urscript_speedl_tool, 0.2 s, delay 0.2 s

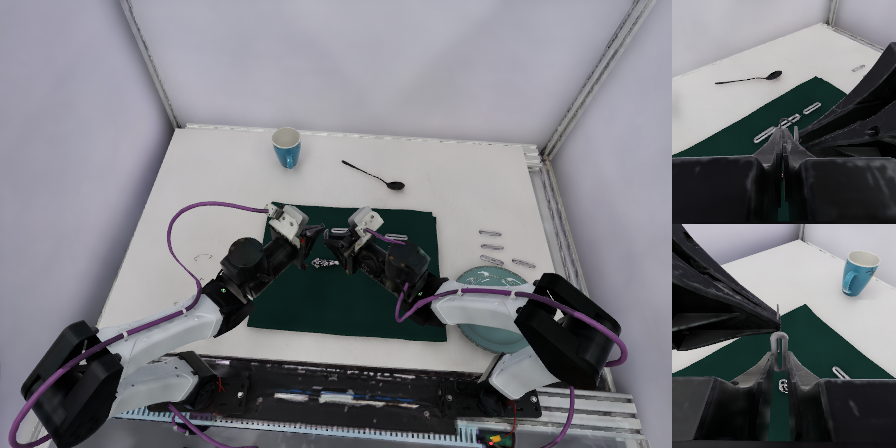R -2 739 443, -76 4 65, 65 -1 76, 12. L -30 711 450, 65 2 76, 76 0 -65, 1. Camera 930, 1 84 55, 100 -1 0

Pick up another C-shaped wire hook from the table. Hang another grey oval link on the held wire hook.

speedl(in_tool([-0.002, 0.000, 0.001, 0.00, 0.00, 0.00]), a=5) # right
rq_move(240) # right
speedl(in_tool([0.000, 0.000, 0.000, -0.03, 0.01, 0.00]), a=5) # left
rq_move(255) # left
